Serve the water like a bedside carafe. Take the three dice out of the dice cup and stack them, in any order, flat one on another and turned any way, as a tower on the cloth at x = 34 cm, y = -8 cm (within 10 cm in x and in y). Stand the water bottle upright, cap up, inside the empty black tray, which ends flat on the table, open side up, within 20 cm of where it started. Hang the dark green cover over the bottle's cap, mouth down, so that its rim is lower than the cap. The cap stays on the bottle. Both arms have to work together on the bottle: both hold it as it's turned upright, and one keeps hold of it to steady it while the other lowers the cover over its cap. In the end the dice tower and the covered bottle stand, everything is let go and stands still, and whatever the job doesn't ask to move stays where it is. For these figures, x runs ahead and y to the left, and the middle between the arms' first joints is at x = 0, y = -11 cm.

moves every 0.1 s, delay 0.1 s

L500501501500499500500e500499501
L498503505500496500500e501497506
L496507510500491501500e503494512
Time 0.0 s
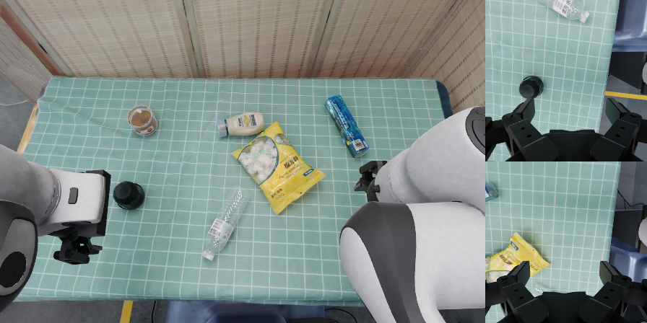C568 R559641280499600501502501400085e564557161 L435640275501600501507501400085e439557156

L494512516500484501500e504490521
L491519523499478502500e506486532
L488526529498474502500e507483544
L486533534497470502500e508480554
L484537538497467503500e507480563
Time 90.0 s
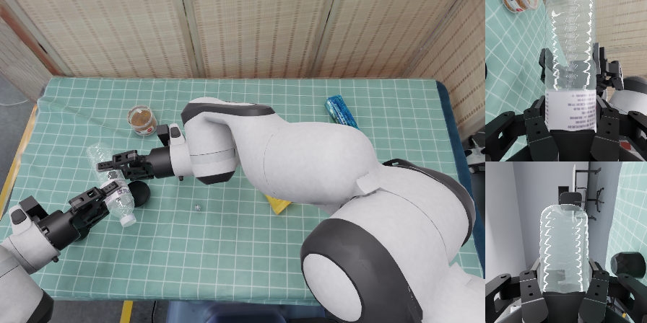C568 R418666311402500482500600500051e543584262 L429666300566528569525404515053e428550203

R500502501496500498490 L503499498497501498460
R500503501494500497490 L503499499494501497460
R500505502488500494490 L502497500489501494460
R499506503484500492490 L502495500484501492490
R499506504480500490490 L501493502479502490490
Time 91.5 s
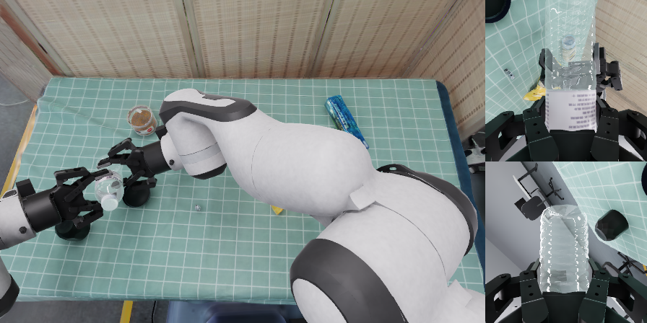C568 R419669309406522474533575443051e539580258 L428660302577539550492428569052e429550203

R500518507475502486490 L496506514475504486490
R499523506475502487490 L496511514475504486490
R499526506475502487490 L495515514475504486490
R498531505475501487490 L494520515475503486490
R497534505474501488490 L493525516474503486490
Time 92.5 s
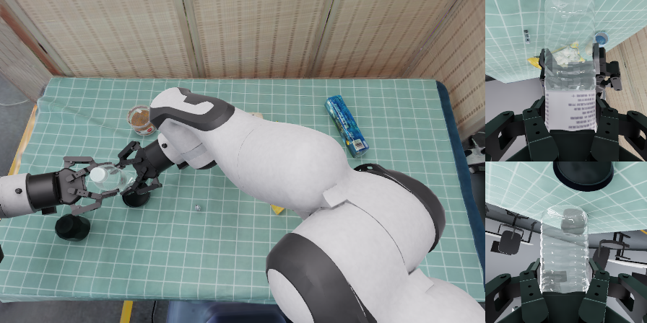C568 R421680308416535459549520415051e534586260 L426666308590531529477480595052e419558225

R495524505485500495490 L494520511486502492490
R495520505489500496490 L495516510489502494490
R495519505491500497490 L496516509491502495490
R496519505491500498490 L496516509491502496490
R496520505491500497490 L497517508491502496490
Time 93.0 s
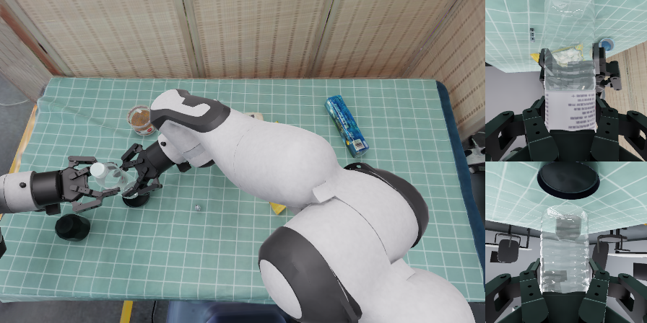C568 R421685308418535455550507414051e533590262 L425670309592528526476492597052e416562232

R496520505492500498490 L497516508492503496490
R496520505494501499490 L497516507494503497490
R496519505495501499490 L498516507495503497490
R497517505496500499490 L498514506496503498490
R497515505497500500490 L498512506497502498490
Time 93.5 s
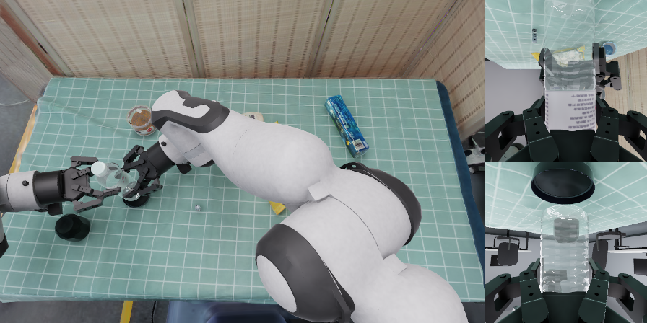C568 R421687308418534454550502413051e532593263 L424672310593527524476497597052e414564234

R497514505 L498510506497502498490
R497513505 L499510506497502498490
R497513505 L499510506497502498490
R497513505 L499509506497502498490
R498511504 L500508505498502498490
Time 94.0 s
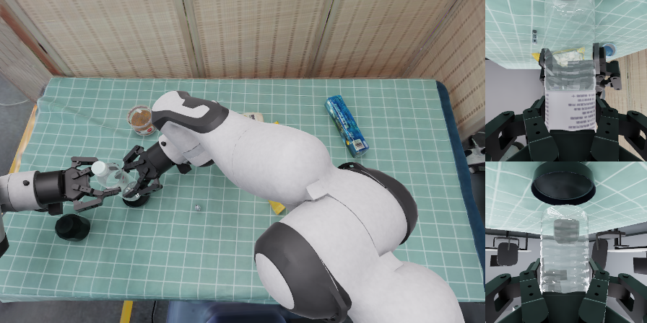C568 R420688309418534453550501413051e532594264 L424674310593527524476498597052e414565235

R499508503 L501505503498502499490
R500504501
L502496498
R500497498 L502494497
R500497497 L502494496
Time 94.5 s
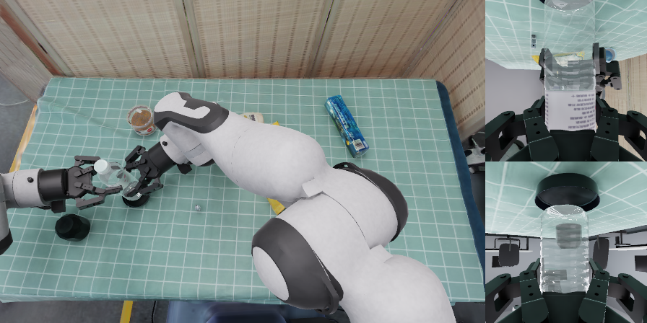C568 R420691310418533453549499413051e531598266 L423677312594527522477500597052e412568238

R501498497 L503495496
R501499498 L503495497
R501499498 L504496497
R502499498 L504496498
R502499498 L504496498
R501499498 L504496498
R501500498 L504496497
R502500498 L504497497
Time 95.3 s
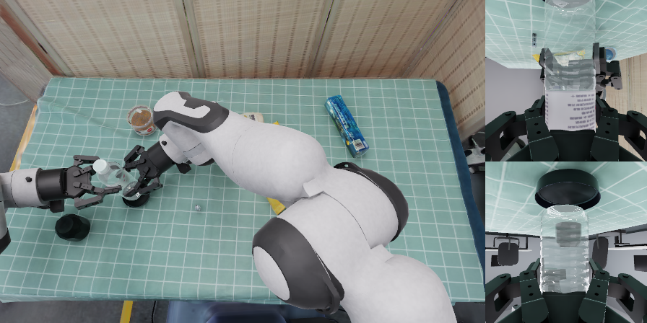C568 R419690310418533453550500413051e531598266 L423676312594526522477500597052e412568238

R502501498 L504498497
R501502498 L503499497
R501503499 L503500498
R501504499 L502500498
R500504500 L502501499
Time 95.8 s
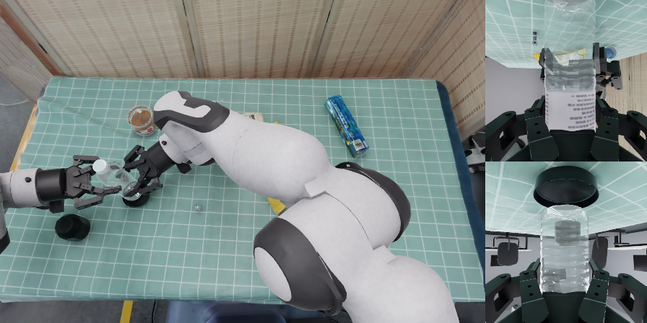C568 R420690309418533452550499414051e532597265 L423675311594526522477501597052e412567237

R500504500 L502501499
R500504500 L502501499
R500504500 L502501499
R500504500 L502501499
R500504500 L502500499
R500504500 L502500499
R500504500
R500504500
R500504500
R500504500 L502500499501501500533
R500504500 L501500499501501500533
R500504500 L501500499501501500533
R500503501 L499503500500500501527
R498499501 L482509501500498503515
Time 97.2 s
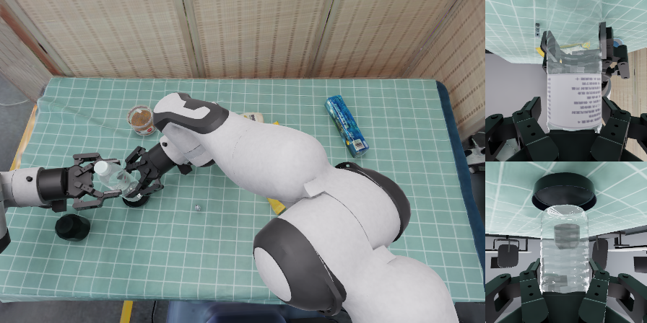C568 R420692309419534453550499413051e532597265 L426672310595523519480500598076e413567237

R498495501 L469511500499497504500
R497495501 L458508499499497504500
R497496501 L451504499500498503500
R497497502 L453502500503503508500
R497498502 L457503501505508513500
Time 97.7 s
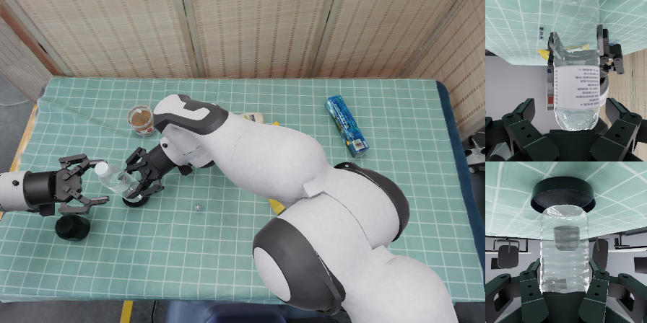C568 R420692309419534453550499413051e531597265 L419671307595525520479500598085e411566235

R497500502 L462505501508512518500
R497501502 L466506501510515520500
R496502502 L466509500512516521500
R496503503 L467512499512516522500
R496504503 L468515498512516522500
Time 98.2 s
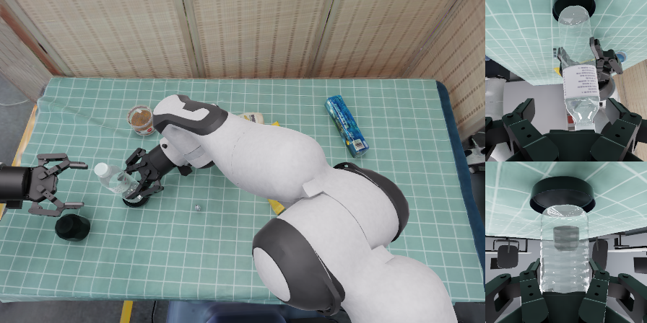C568 R420693309419534453550499413051e531597265 L408668303590543507497491600085e412564232

R496504504 L468516497512516522500
R496504504 L469518496512516522500
R495504505 L470518495513516522500
R495504505 L471519493513517521500
R495504505 L474519490512517521500
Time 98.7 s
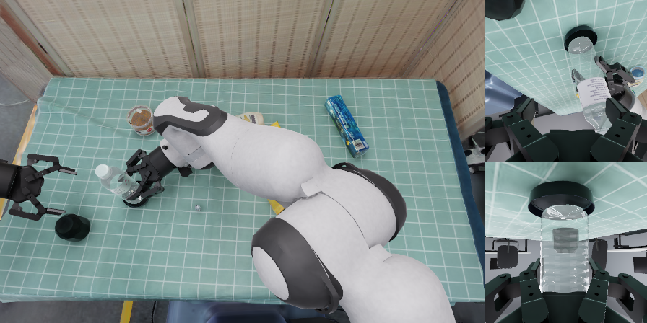C568 R420694308419534453550499413051e531598266 L399671299576565495521483596085e415560228

R496505505 L476520487512517521500
R496505505 L477520487512517520500
R496505505 L478520486512517520500
R496504505 L478519486512517520500
R496504504 L478520486512517520500
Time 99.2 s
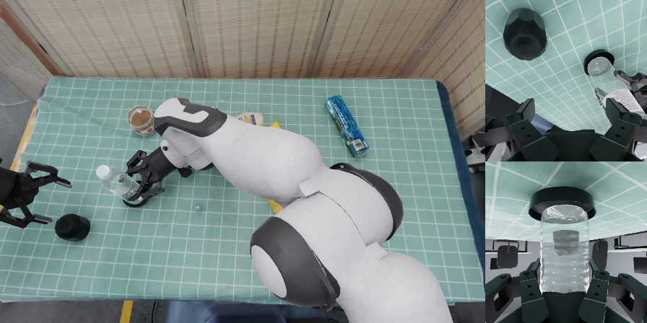C568 R420696308419534453550499413051e531599266 L391676294554583490545482587085e420556222

R497504504 L479520486512517520500
R497505504 L480521487512518519500
R497505504 L481522488511518519500
R497505504 L483524490511518519500
R497505503 L485525492511518520500
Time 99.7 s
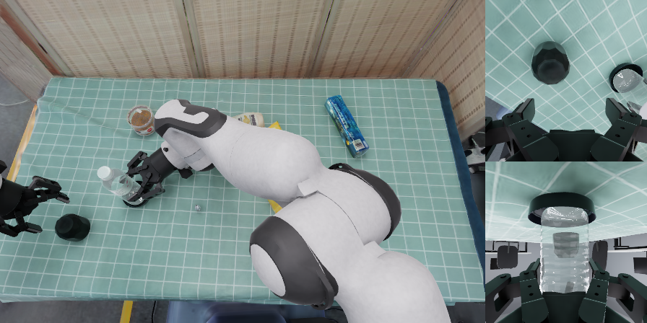C568 R420697308419534453550499413051e530600266 L385682288528595491566487574085e425553214

R497504503 L488525495510517518500
R498504502 L492523497509516516500
R498504502 L493520499508514513500
R498504502 L494514502506510509500
R498504502 L495511503504507505500
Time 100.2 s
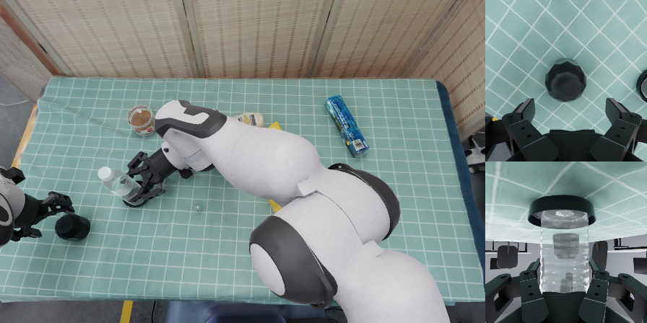C568 R420698308419534453550499413051e530601267 L382690285506600497580497560085e427551211

R498504502 L494510504503505503500
R498504502 L493511505502504503500
R498503502 L493513505502504503500
R498503502 L493515505501504503500
R498503502 L493514505501504503500
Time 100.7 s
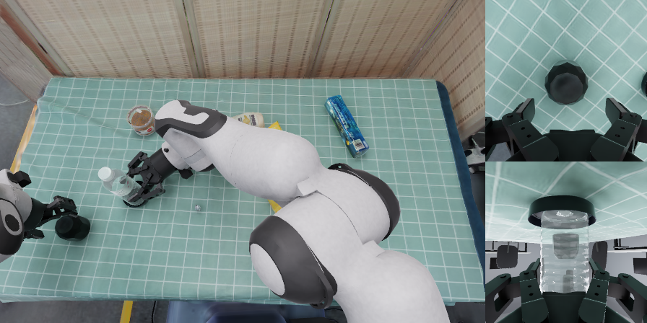C568 R420698308419534453550499414051e530601267 L383692284502600500582498557085e427551211

R498503502 L492513506501503502500
R498503502 L492512506500503502500
R498503502 L491511506
R499503502 L491510507
R499503501 L491510507
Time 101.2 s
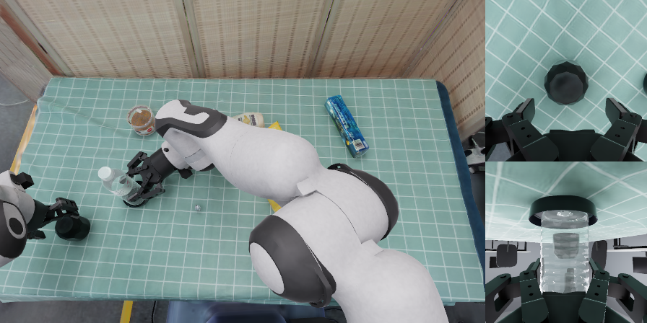C568 R419698308419533452551500414051e530602267 L383693284501600500583499556085e427551211

R499503501 L492511506
R499503501 L493510505
R499503501 L494508504
R499503501 L495504504
R499503501 L496500502
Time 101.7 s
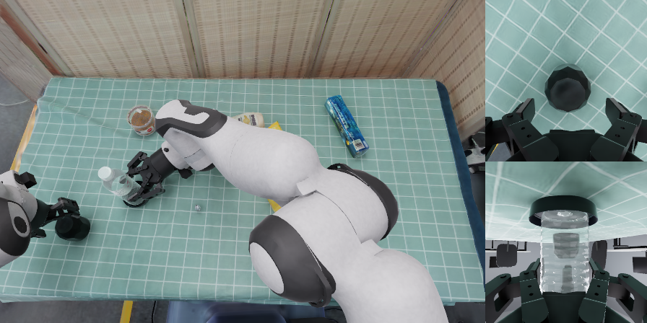C568 R419698308419533452551500414051e530602267 L381695285500600500584500554085e426552214

R499503501 L498498501
R499503501 L501497499
R499503501 L502497498
R499503501 L503497498
R499503501 L503497498
R499503501 L503497498
R499503501 L503497498
R499503501 L503497498
R499503501 L503497498
R499501501 L502505498
R499500501 L501512498
L501520498
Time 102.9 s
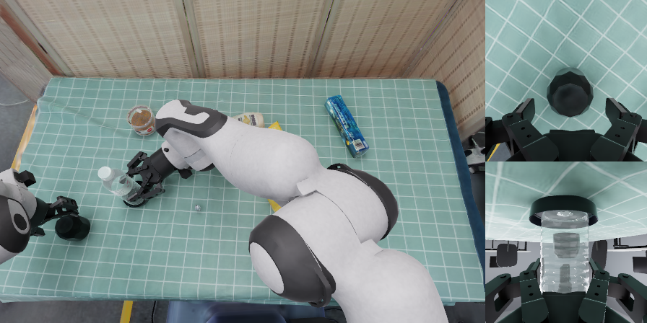C568 R419698308419533452550500414051e530602267 L380696286499600500584501554085e426553216

L500527500
L499526502
L498528503
L499528505
L499527505
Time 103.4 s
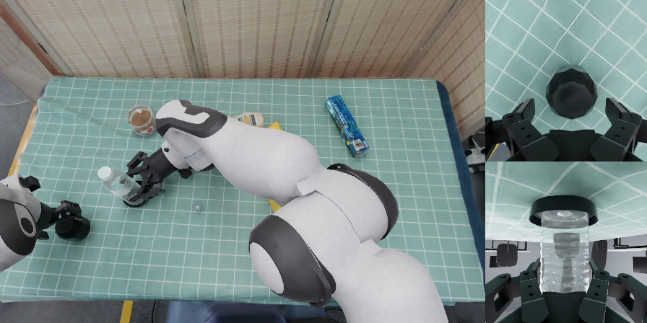C568 R419698308419533452550500414051e530602267 L381701284500600499584500554085e425554219

L499524506
L498522506
L498520506
L497520506
L497520506
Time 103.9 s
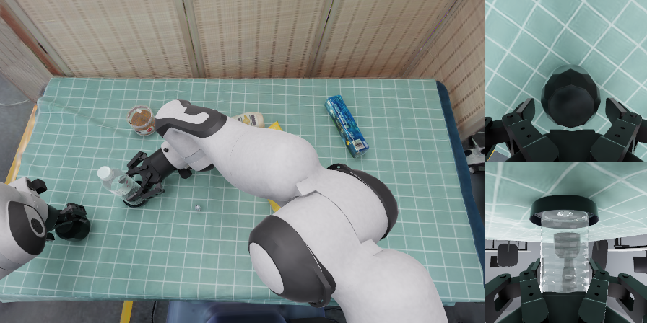C568 R419698308418533453550500413051e530602267 L381705284500600499584501554085e424556223

L496520506
L496518506
L495515506
L495513507
L495511507
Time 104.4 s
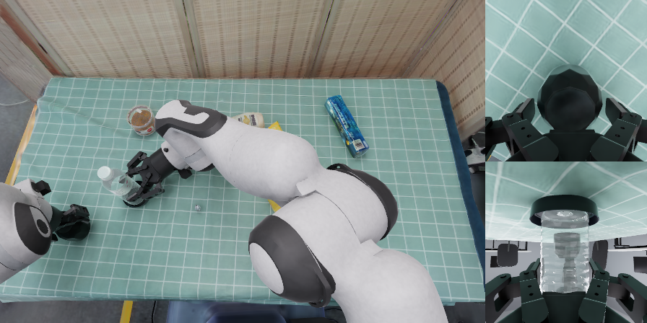C568 R419698308418533453550500413051e530602267 L382708284500600499584501554085e423557226

L495510507
L495510506
L497508504
L498505502
hold
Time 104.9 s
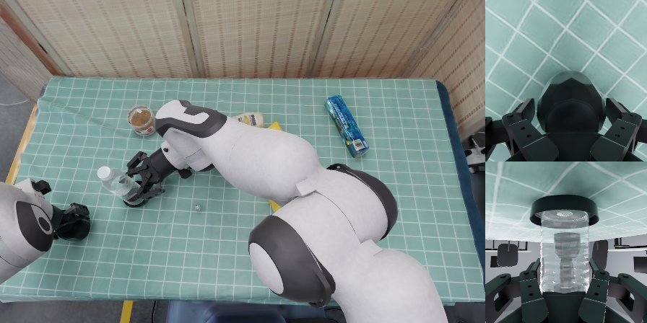C568 R419698308418533453550500413051e530602267 L380711286500600500584500554085e422559228

hold
L501496500
L501496499
L501497499
L501497499
L501497499
L501497499
L501497499
L501497499
L501497499501500500460
L501496499501500500460
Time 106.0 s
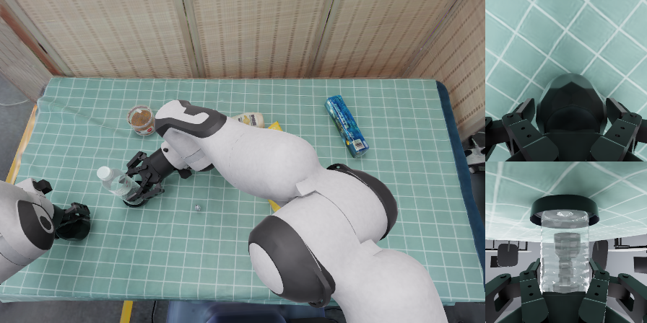C568 R419698308418533453550500413051e530602267 L380712286500600500584500554084e421559229

L502497498501500500460
L502498497500500500460
L502500497500500499460
L501500497500500500460
hold
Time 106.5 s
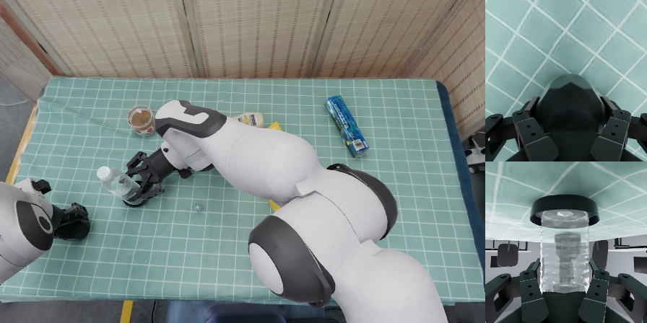C568 R419698308418533453550500413051e530602267 L380711286500600500584500554070e422559228

L500499500
L500492501
L500486501
L500475500
L501466498
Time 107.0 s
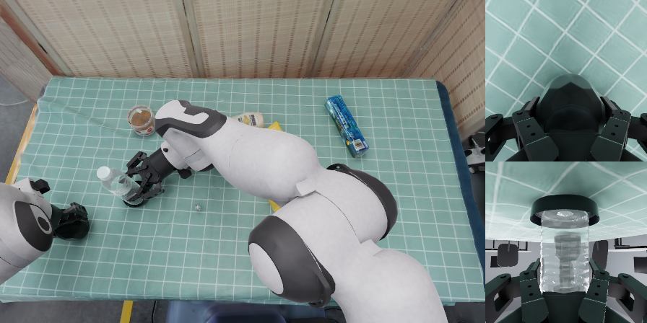C568 R419698308418533453550500413051e530602267 L380709286500600502584499554070e422558226

L500457496
L500451495
L502449496497498501490
L504449496497498501490
L508451499497498501490
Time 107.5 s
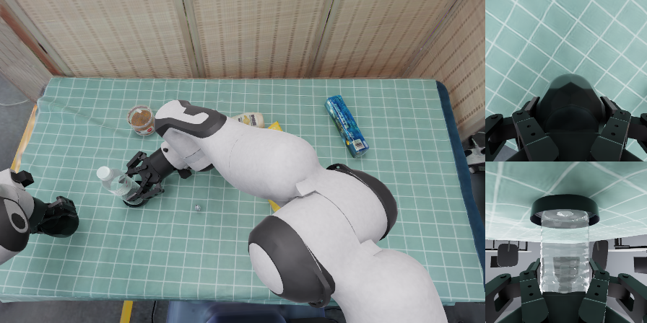C568 R419698308418533453550500413051e530602267 L380694287501600503585498553070e426552214

L510453501498499502490
L513455505497499502490
L515456507497500502490
L516456510497500502490
L515457512497500503490
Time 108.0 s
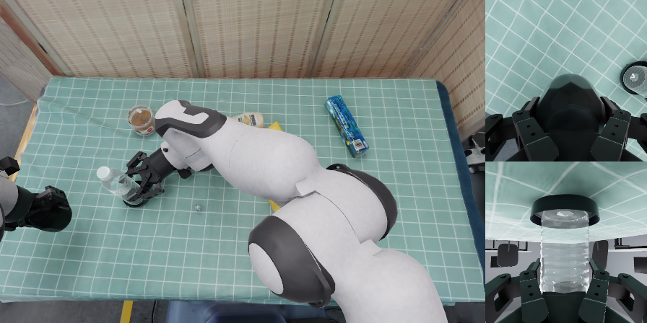C568 R419698308418533453550500413051e530602267 L386676289503600503586496552070e431549200

L515457512497499504490
L514457511496499504490
L514457511496499504490
L513456511496499504490
L516460513497499504490
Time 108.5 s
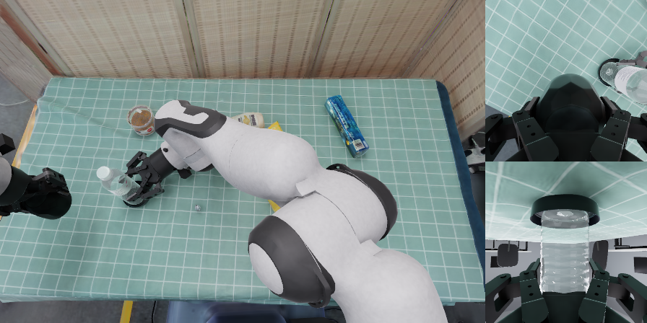C568 R419698308418533453550500413051e530602267 L393660293503600503587496549070e434548192

L520463515497499504490
L526474518497499504490
L531483521496499503490
L534492523496498503490
L535498524496498503490
